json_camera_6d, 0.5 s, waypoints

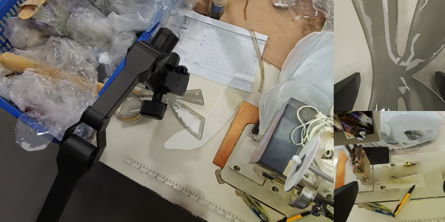R 267 243 809, 44 -44 78, 83 54 -16, 86. L 2 -45 1160, 29 35 89, -27 92 -27, 74. Camera 1129, 0 -27 -96
{"right": {"position": [0.267, 0.243, 0.809], "rotation": [0.346, -0.720, -0.602, 0.829, 0.535, -0.164], "gripper": 0.086}, "left": {"position": [0.002, -0.045, 1.160], "rotation": [0.919, 0.158, -0.361, -0.266, 0.925, -0.273], "gripper": 0.074}}

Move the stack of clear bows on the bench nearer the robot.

{"right": {"position": [0.267, 0.243, 0.809], "rotation": [0.345, -0.720, -0.603, 0.829, 0.535, -0.164], "gripper": 0.086}, "left": {"position": [0.005, -0.042, 1.169], "rotation": [0.918, 0.159, -0.362, -0.266, 0.925, -0.270], "gripper": 0.033}}
